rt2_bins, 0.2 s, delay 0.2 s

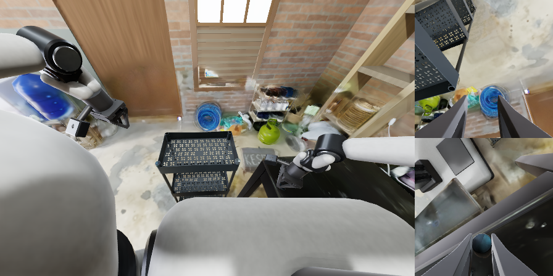R 286 -253 813, -8 18 -98, 83 -53 -17, 19. L 404 356 1032, 19 -7 -98, 36 93 0, 31. Base. Camera 64 61 1326, 69 -1 -73, 0 -100 2

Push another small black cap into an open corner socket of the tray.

0 143 141 132 146 122 137 255 128 128 128 128 128 128 165 128 128 128
